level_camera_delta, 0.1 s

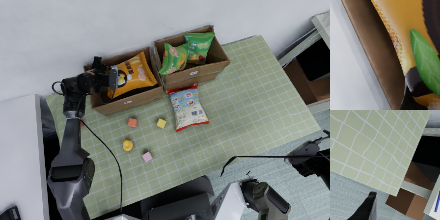R 468 508 24, 36 71 60, 43 -70 58, 99. L -263 622 341, 5 77 64, -18 63 -75, 38. Camera 763, 0 97 26, 100 0 0

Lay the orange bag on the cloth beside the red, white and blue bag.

R500500500500500500501 L503433488507499500495
